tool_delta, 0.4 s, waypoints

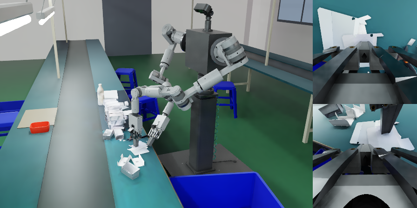R -45 891 1695, -47 69 -56, -63 19 76, 0. L -132 895 1694, -1 100 0, -66 -1 75, 0. Camera 915, 0 34 94, 100 0 0

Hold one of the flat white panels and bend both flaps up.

R506506495499500499500 L500497502501500500500
